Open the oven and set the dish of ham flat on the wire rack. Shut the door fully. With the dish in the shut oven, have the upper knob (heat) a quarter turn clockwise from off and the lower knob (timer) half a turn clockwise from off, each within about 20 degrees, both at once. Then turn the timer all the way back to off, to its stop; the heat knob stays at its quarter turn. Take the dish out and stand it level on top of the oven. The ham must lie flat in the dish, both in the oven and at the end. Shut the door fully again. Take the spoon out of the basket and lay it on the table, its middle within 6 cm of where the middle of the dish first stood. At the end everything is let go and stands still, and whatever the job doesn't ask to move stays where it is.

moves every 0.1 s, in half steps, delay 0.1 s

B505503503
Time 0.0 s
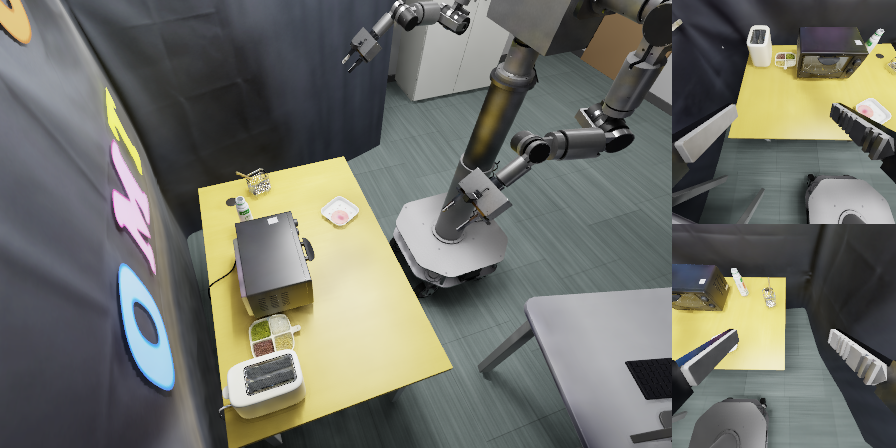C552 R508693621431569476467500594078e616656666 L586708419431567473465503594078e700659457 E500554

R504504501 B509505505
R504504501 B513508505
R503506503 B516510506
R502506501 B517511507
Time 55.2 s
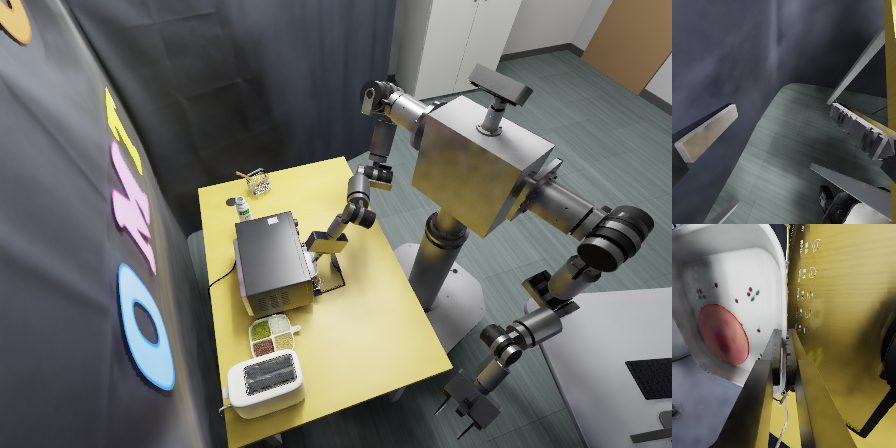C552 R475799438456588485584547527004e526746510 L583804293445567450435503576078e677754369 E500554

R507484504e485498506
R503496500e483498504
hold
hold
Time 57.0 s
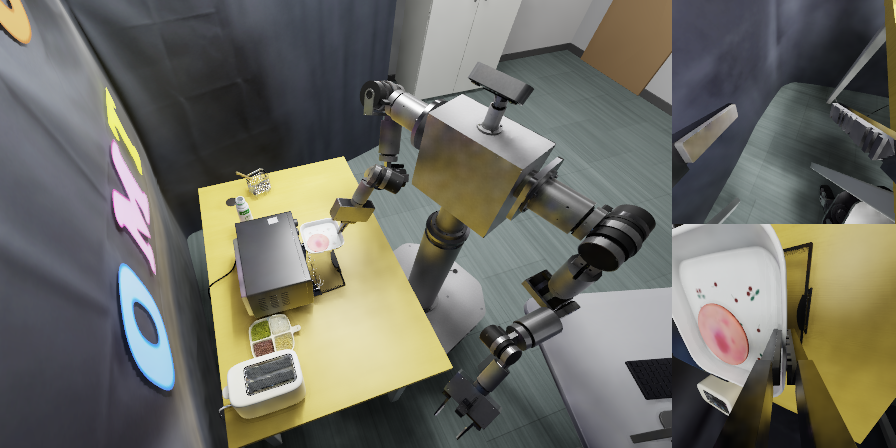C552 R498766449462592487587540528004e536743503 L583804293445567450435503576078e677753369 E500554

R371498472
R369500471e391466494 L502506501
R378500473e394462496 L500506500
R385498476501500498497
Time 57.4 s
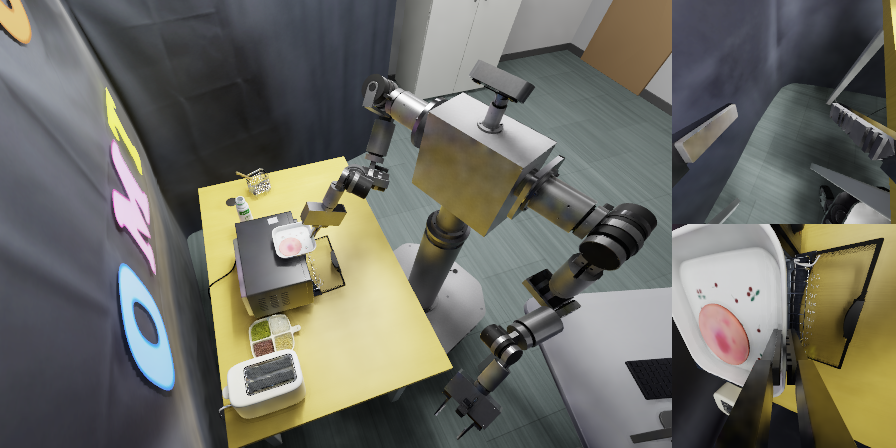C552 R471765443462592487587540528004e519736499 L583803293445567450435503576078e676752369 E500554

R416504480
R443512484
R471518492
R485518496e479496516
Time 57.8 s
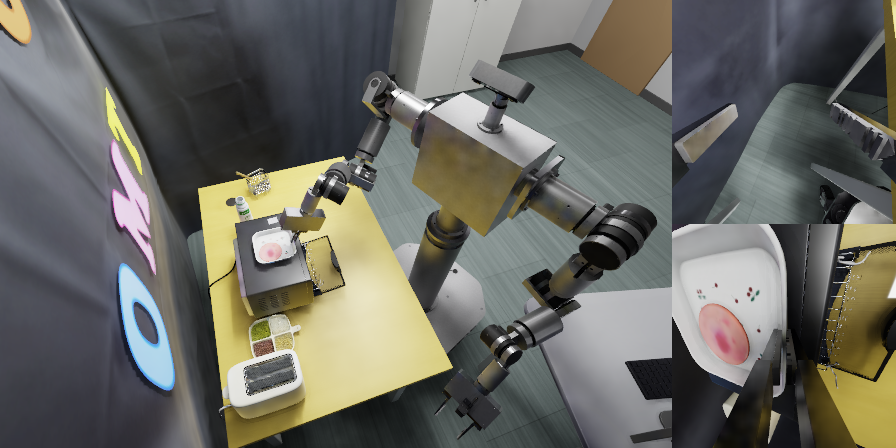C552 R456767439463592488588539528004e508731498 L583804293445567450435503576078e676752369 E500554

R496512499500500500515e478496518
R497504503500500500516
R500500500500500500506
hold
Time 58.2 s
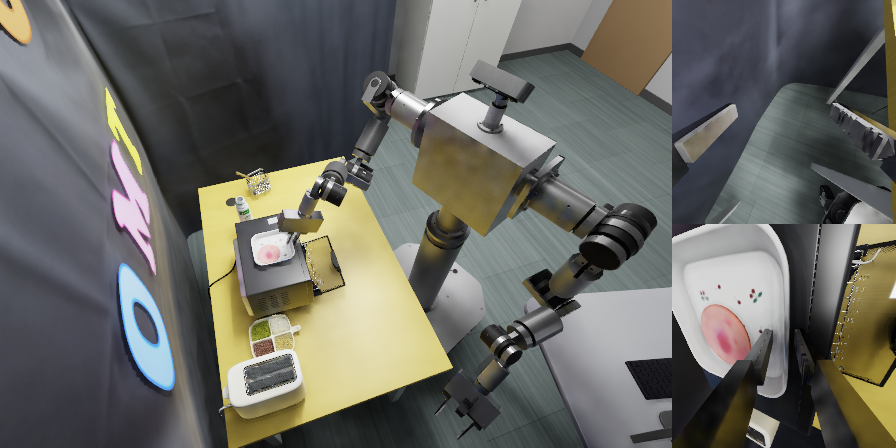C552 R454769439463592488588539528019e505730500 L583804293445567450435503576078e676752369 E500554

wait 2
R512476505
R522452508
R548468526493496505500
R574492545487494510500
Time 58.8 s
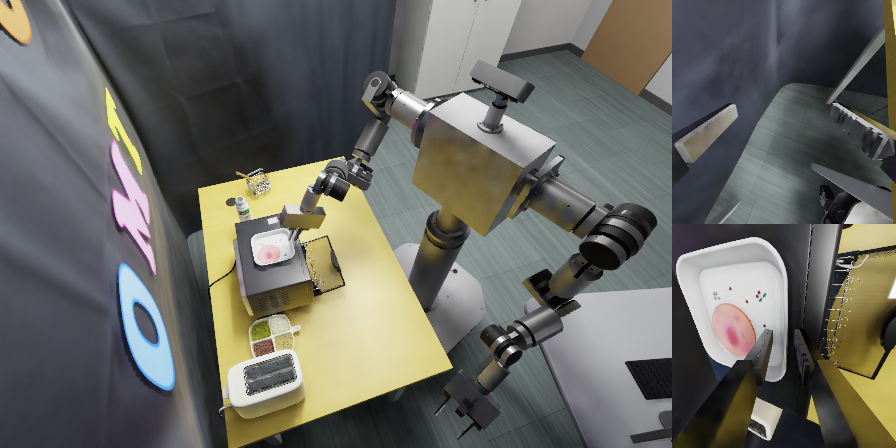C552 R458763440462591486587541528019e506731502 L583804293445567450435503576078e677752369 E500554

R592518565484494510500e559574595
R601528573481494513500e574572618
R596552572481492513500
R591570565483490512500
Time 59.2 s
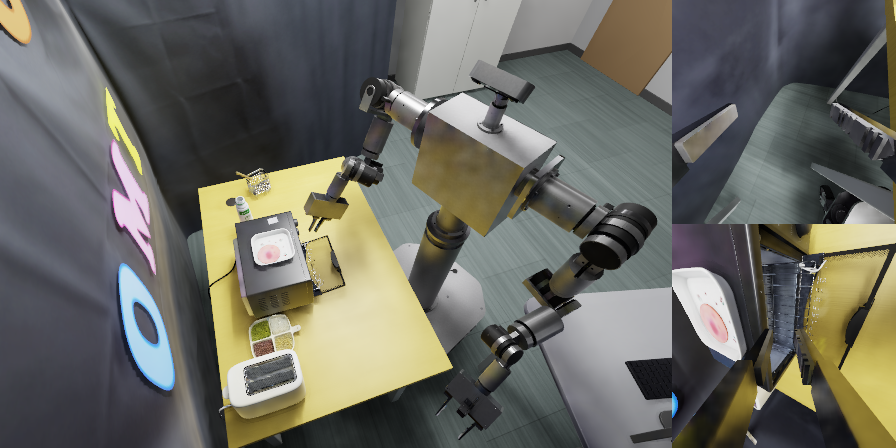C552 R477766452455585472582552526019e519744521 L584804293445567450435503576078e677752369 E500554

R579588558484490513491
R570602553485490511491e600494668
R566606552487490513494e591474650
R564606551487490513500
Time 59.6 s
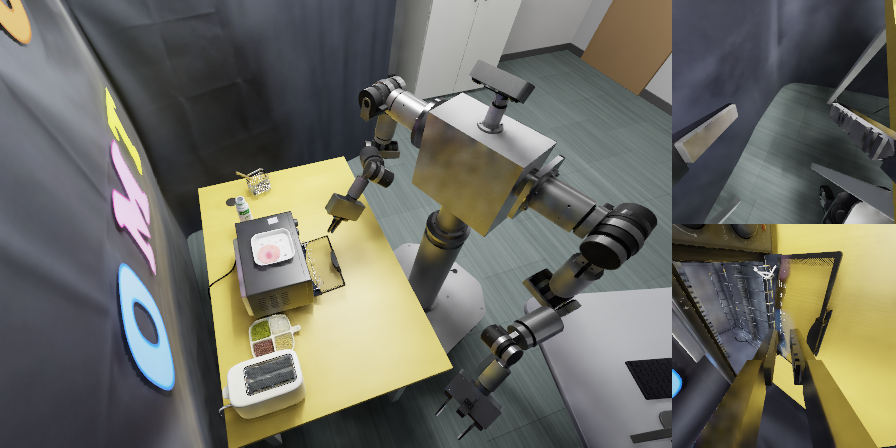C552 R493785463450576458575562523009e537748553 L583804293445567450435503576078e677752369 E500554

R536602532491490511494
R506598518492494509495
R479576501495496506500
R464562491
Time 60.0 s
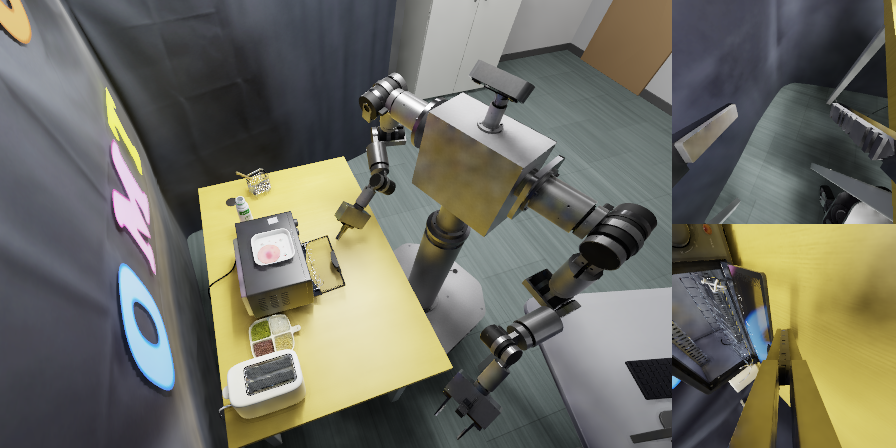C552 R498806469447569451569569521000e544743569 L583804293445567450435503576078e676752369 E500554

R459544484e490512474
R463536488e495510475
R481518492
R494504498
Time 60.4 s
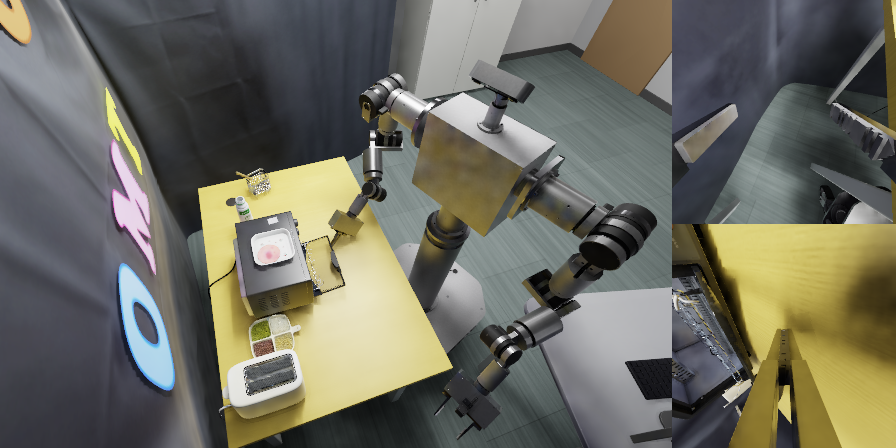C552 R491816468447568450569569522000e542745566 L583804293445567450435503576078e676752369 E500554

hold
hold
R495468496500500503500
R491436495499500504500
R483422496498502506500
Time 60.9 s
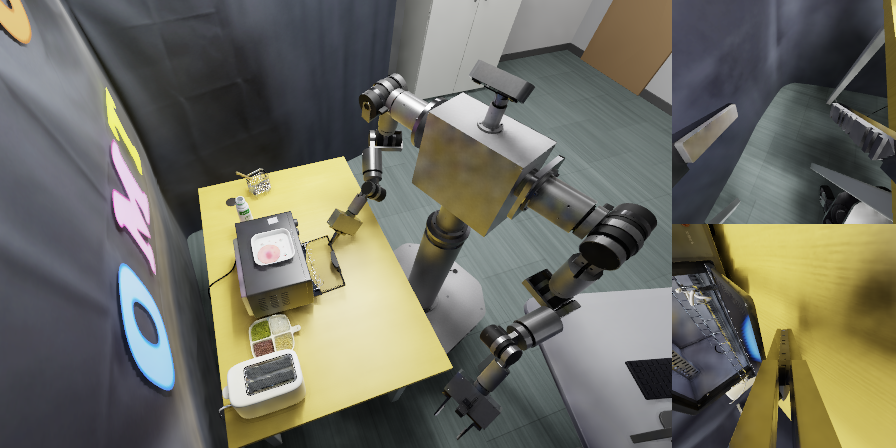C552 R490811466446567450568571521000e542745566 L583804293445567450435503576078e676752369 E500554

R477412494496502507500
R465416489496500507500
R453422488498500506500
R440428482498500509500e478506482
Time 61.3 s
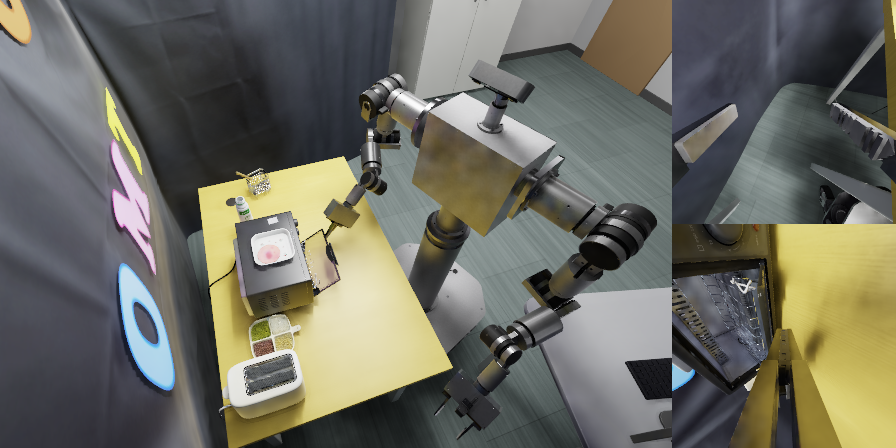C552 R485794465443564449564574520000e539744566 L583804293445567450435503576078e676752369 E500554

R431436477496500512500e475508477
R424450476496502512500
R419460475497500513500
R436474481497500510500
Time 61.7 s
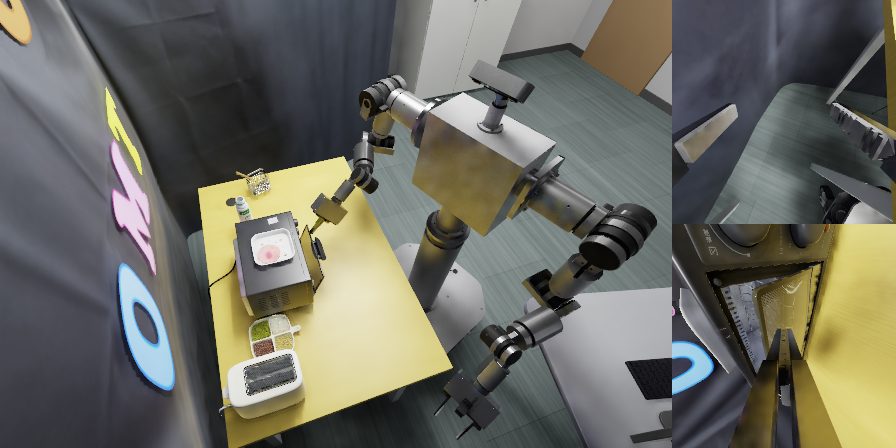C552 R470782461437558448558579518000e532746562 L582804293445567450435503576078e676752369 E500554

R453486485496500507500
R474496491
R488498496
R494498498
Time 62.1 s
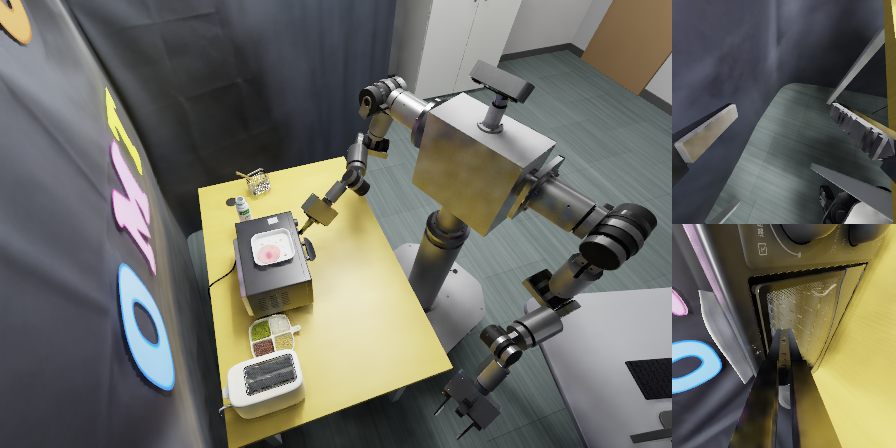C552 R461779458435554447554582517000e527746560 L583804293445567450435503576078e676752369 E500554

R493500499
R496500499
hold
hold
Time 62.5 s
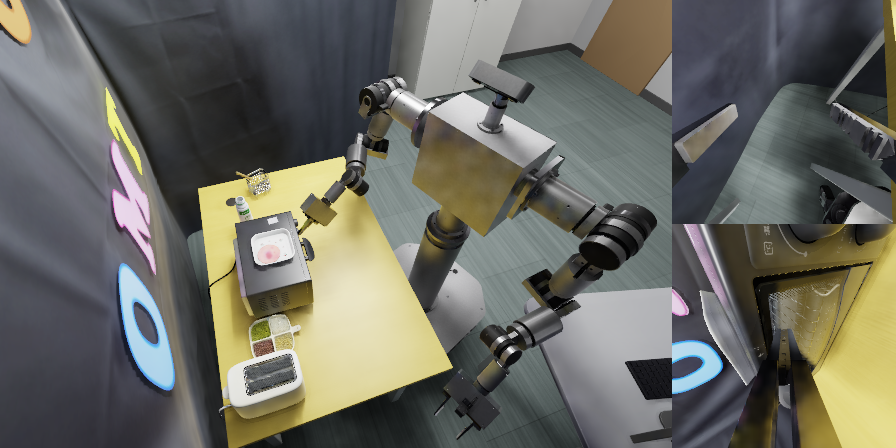C552 R460779457435554446554582516000e527745560 L582804293445567450435503576078e676752369 E500554

hold
R518494525
R536488550
R522488583516494505500
R505484605531486510500
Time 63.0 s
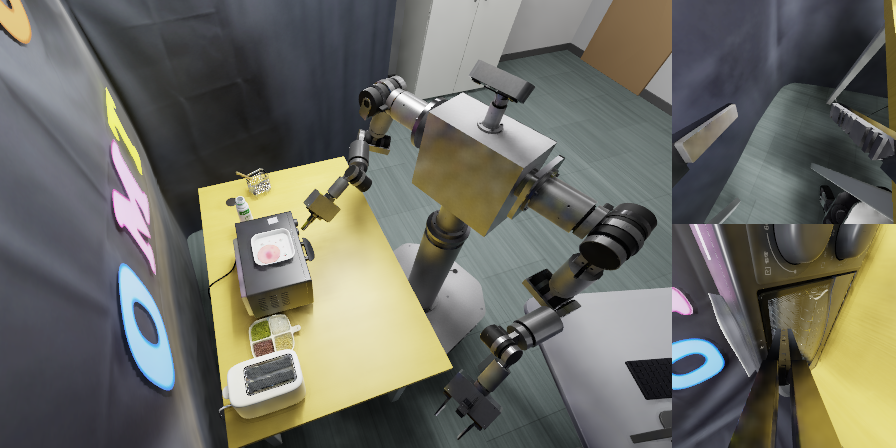C552 R464776464435554446553583519000e528743566 L583804293445567450435503576078e677752369 E500554

R474486616543478514500
R450488617553474518500e446426582
R442486618556474520500e446420572
R443486616554474519500
